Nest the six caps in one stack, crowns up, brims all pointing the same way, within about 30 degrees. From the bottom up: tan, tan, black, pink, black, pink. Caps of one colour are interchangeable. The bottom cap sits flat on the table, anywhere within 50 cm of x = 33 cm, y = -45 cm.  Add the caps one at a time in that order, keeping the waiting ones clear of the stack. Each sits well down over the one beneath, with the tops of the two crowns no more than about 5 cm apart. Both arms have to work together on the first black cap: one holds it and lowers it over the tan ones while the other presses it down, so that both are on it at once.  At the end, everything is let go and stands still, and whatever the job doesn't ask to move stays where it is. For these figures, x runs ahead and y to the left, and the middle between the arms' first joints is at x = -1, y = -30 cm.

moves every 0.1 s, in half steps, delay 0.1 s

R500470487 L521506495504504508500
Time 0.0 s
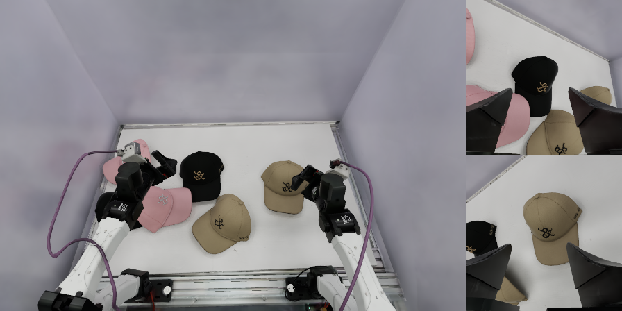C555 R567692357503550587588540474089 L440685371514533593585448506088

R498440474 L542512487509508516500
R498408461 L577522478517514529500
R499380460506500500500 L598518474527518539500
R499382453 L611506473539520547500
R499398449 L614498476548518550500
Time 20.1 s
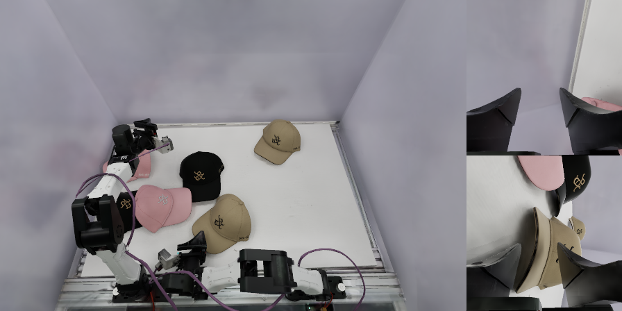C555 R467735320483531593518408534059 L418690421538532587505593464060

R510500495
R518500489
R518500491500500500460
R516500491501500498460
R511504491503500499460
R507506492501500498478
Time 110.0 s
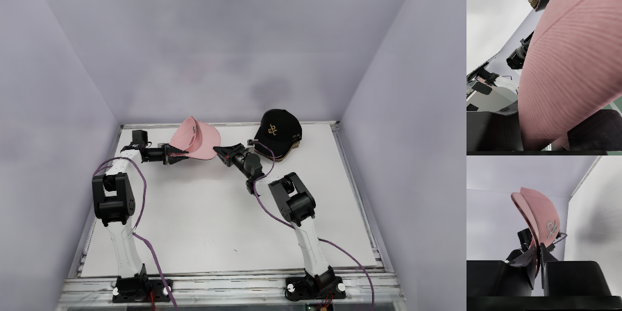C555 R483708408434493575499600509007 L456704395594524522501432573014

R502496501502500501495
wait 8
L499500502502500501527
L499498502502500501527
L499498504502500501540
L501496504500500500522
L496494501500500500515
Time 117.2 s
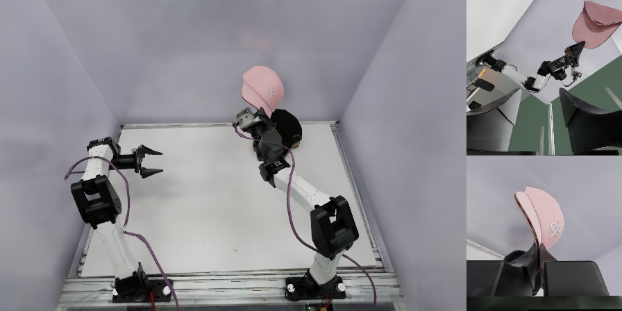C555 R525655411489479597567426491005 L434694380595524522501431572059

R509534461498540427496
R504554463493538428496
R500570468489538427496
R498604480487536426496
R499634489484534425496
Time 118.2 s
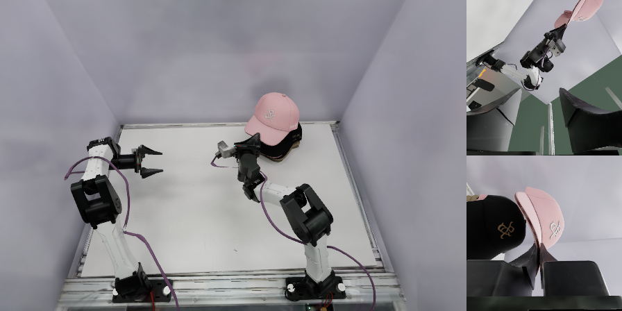C555 R524689408509493599498400493005 L434694380595524522501431572059

R506506489506506489496
R506498487504504493496
R504500489502502494496
R501506490500502494496
R501510490498502493496
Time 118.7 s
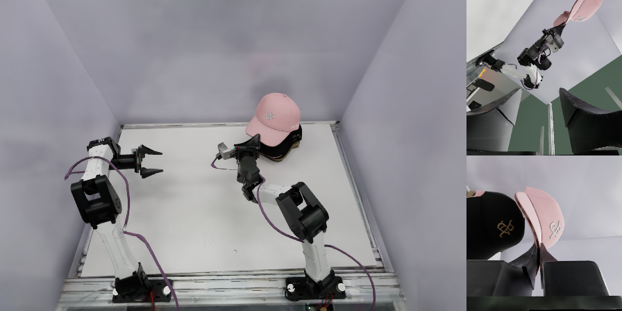C555 R525690408511490599495401490005 L434694380595524522501431572059

R501510492498502493496
R500508494
R498504495
R495502496
R496502499
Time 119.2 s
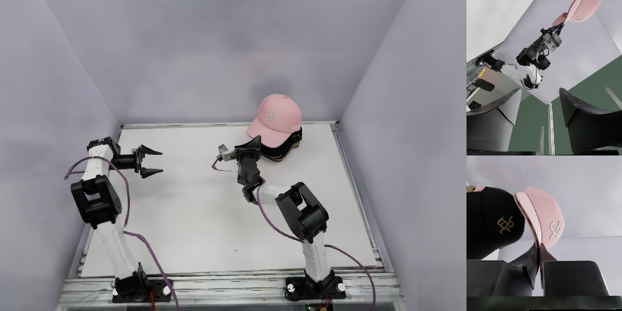C555 R525691407512490599491401491005 L434694380595524522501431572059

hold
hold
hold
R502524507502498501496
R504546512
R514574522503496499496
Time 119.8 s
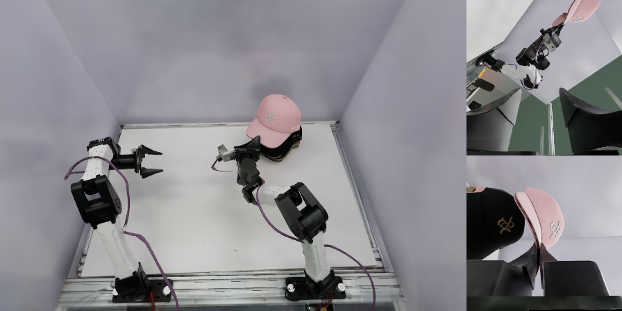C555 R525692407512489599492401490005 L434694380595524522501431572059

R521590531
R527582537
R534564541506498500496
R531542540509496503496
R525526538511496504496
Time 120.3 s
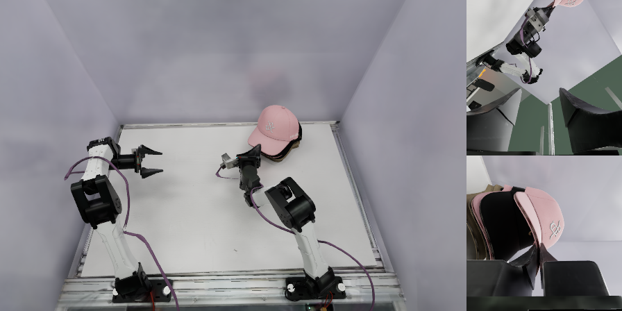C555 R528712411512493599488401494005 L434694380595524522501431572059

R515506535513496506496
R514504532509498505496
R512496525507498504496
R512492521505500504496
R511490518
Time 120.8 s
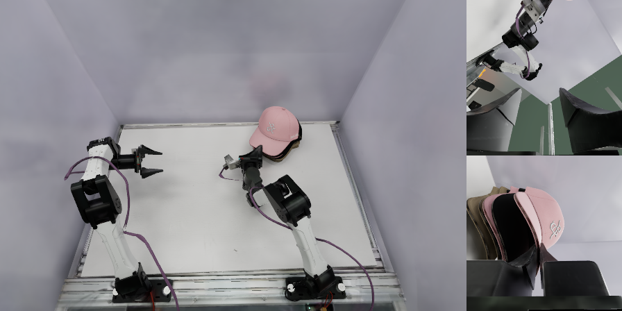C555 R530717414510489599489401491005 L434694380595524522501431572059

R511490517
R511490517
R511490517
R509490516
R505492510
R501498504
hold
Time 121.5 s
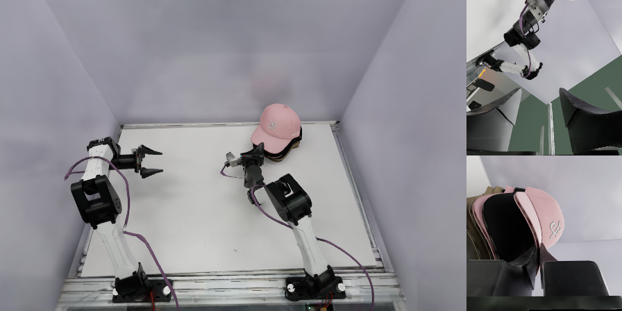C555 R532715417510487599490401488005 L434694380595524522501431572059

R496504499
R496504499
R496504499
R496504499
R498504499
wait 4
R500502500498500499540
R500504500498500499540
R500502500498500499540
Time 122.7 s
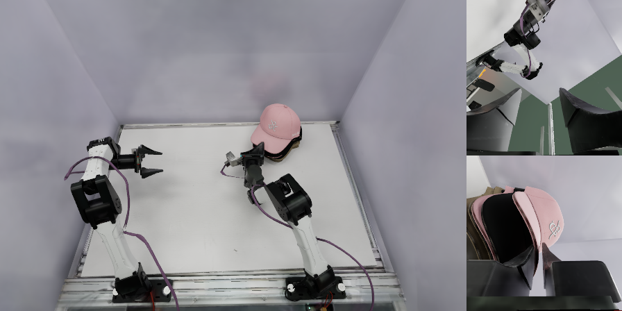C555 R532715417510487599491401488027 L434694380595524522501430572059

R500502500500500500518
R500500500500500500514
R500500500500500500506
hold
hold
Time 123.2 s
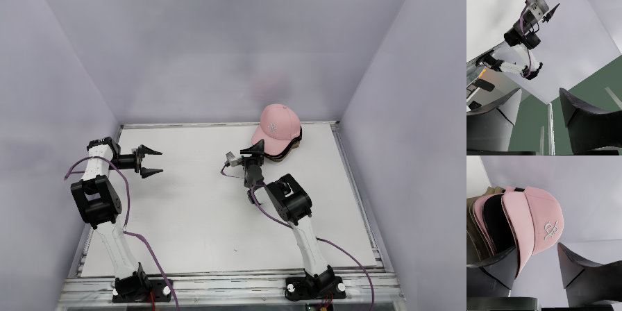C555 R532715417510488599491401489060 L434694380595524522501430572059

hold
R495502490
R492506480
R485510465
R478514448
R471516431
R467512423
R477474433
R487438445506504502500
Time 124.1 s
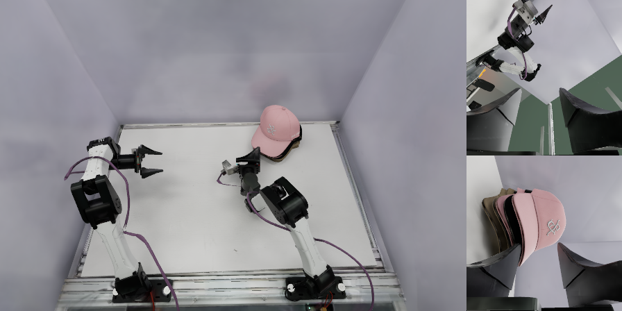C555 R526720409508491599490401492060 L434694380595524522501430572059

R503412473508504503500
R515388494509506503500
R514408503508504503500
R513446500
R509476499
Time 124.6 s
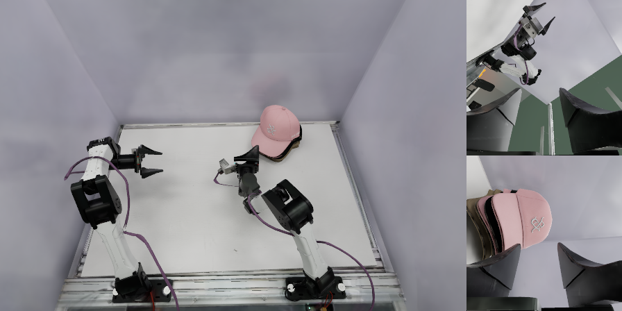C555 R525709405508488599492401488060 L434694380595524522501430572059

R509484499
R509480499
R509478499
R510476497
R510476497
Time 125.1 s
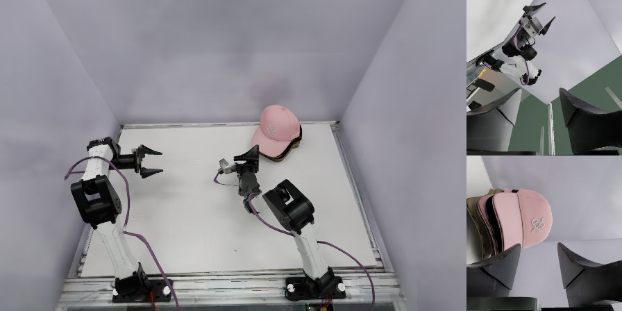C555 R525710405508489599491401490060 L434694380595524522501430572059

R508482496
R503494497
R503508497
R501512498
R501510498
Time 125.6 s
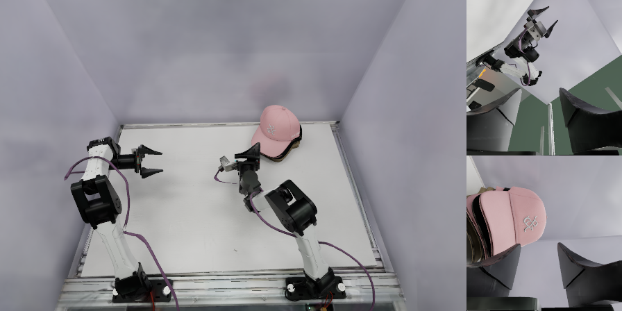C555 R526706405509487599491401488060 L434694380595524522501430572059

R501510498
R498510499
R498508499
R498506499
R498506499
R498504499
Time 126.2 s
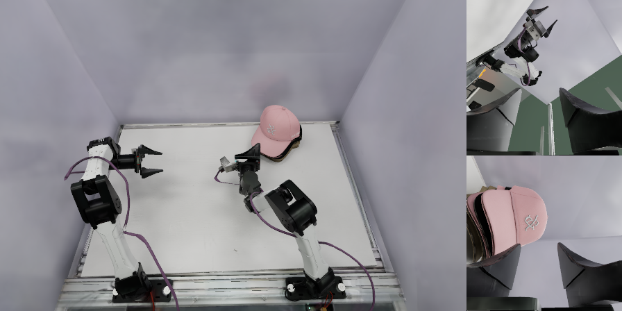C555 R526706405509488599491401489060 L434694380595524522501430572059

R498504499
R498504499
R500506500
R500504500
R500504500
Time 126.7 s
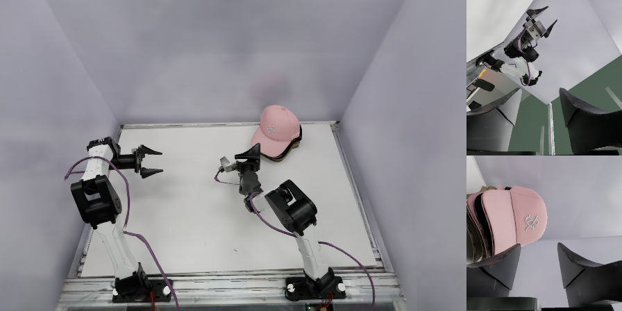C555 R526706405509488599491401489060 L434694380595524522501430572059

R500504500
R498504499
R497504501
R500504500
R502504501
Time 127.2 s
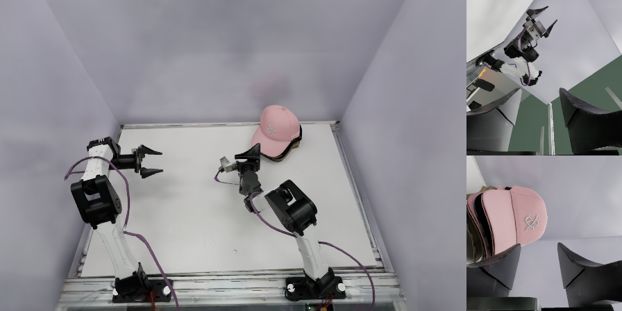C555 R526706405509488599491401489060 L434694380595524522501430572059

done
